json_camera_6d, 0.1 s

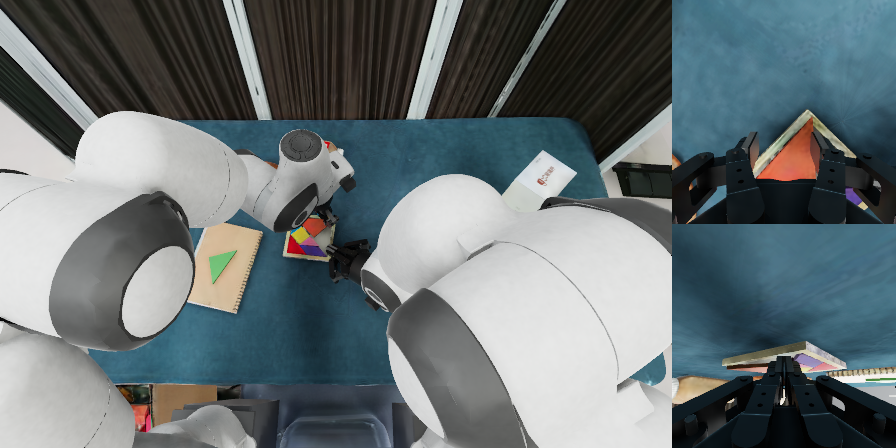R -7 65 889, -60 -28 75, -68 67 -29, 1. L -37 -29 919, 6 31 95, 60 75 -29, 46. Camera 867, -1 -41 -91
{"right": {"position": [-0.007, 0.065, 0.889], "rotation": [0.423, 0.687, 0.591, -0.681, 0.671, -0.292], "gripper": 0.001}, "left": {"position": [-0.037, -0.029, 0.919], "rotation": [0.800, -0.584, 0.139, 0.597, 0.749, -0.287], "gripper": 0.046}}

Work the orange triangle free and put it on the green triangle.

{"right": {"position": [0.002, 0.086, 0.909], "rotation": [0.454, 0.703, 0.548, -0.682, 0.670, -0.294], "gripper": 0.000}, "left": {"position": [-0.038, -0.027, 0.920], "rotation": [0.800, -0.584, 0.138, 0.596, 0.749, -0.289], "gripper": 0.046}}
